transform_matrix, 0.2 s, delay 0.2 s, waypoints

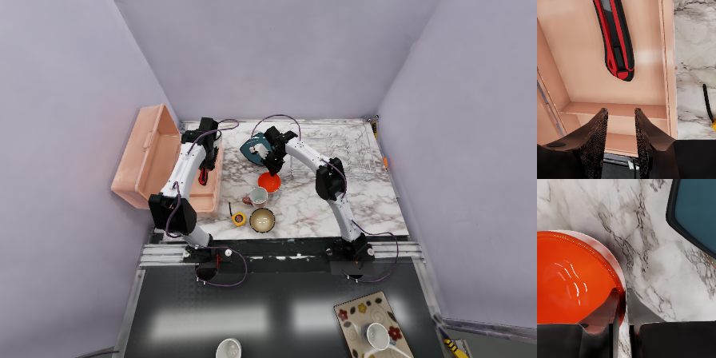R 369 24 57, -5 43 -90, 93 -31 -20, 6. L 317 310 197, 34 23 -91, -15 -94 -30, 26. Camera -167 41 950, 49 0 -87, -1 -100 0
right matrix: 0.362 0.931 -0.050 0.369 0.848 -0.306 0.432 0.024 0.387 -0.198 -0.900 0.057; gripper: 0.006
left matrix: 0.928 -0.155 0.338 0.317 -0.242 -0.942 0.234 0.310 0.282 -0.299 -0.912 0.197; gripper: 0.026

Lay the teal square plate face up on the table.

right matrix: 0.369 0.928 -0.055 0.369 0.851 -0.314 0.422 0.014 0.374 -0.202 -0.905 0.087; gripper: 0.000
left matrix: 0.927 -0.165 0.337 0.317 -0.249 -0.942 0.224 0.310 0.280 -0.291 -0.915 0.196
